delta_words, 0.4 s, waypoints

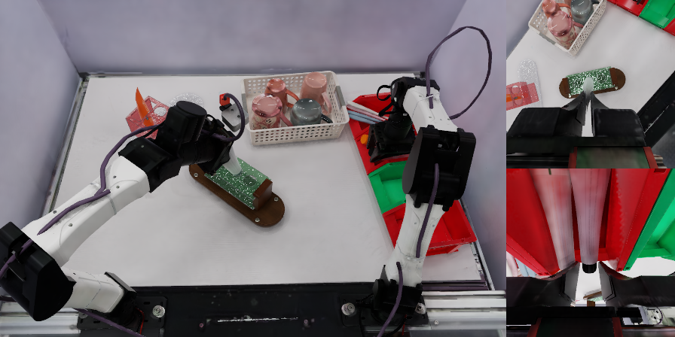R 338 888 588, 5 100 -1, 5 -1 -100, 38. L -64 729 475, 57 61 55, 66 6 -75, 10. Camera 946, 0 86 52, 100 0 0

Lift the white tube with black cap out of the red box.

R right 0 close 1 L right 14 down 28 away 15 tipnear 11 cw 1 tipleft 8 close 10
